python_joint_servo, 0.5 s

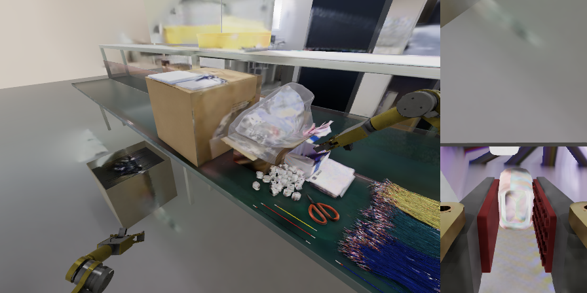R joints -28 53 -130 79 64 -74 -14, 709 -432 113, 55 35 -76, -62 78 -8, 18. L joints -79 -90 105 -100 19 44 -23, 569 423 -274, 74 1 -67, 2 -100 1, 83. Torso joints 27. Base. Camera 52 -2 533, 85 0 -53, 0 -100 -1
right.servo_j([-0.492, 0.925, -2.276, 1.382, 1.125, -1.283, -0.240])
right.gripper.move(0.018)
left.servo_j([-1.386, -1.574, 1.833, -1.750, 0.336, 0.770, -0.405])
left.gripper.move(0.083)
torso.move(0.027)
base.move(0.000, 0.000, 0.000)

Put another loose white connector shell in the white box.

right.servo_j([-0.455, 1.004, -2.344, 1.288, 1.068, -1.304, -0.231])
right.gripper.move(0.014)
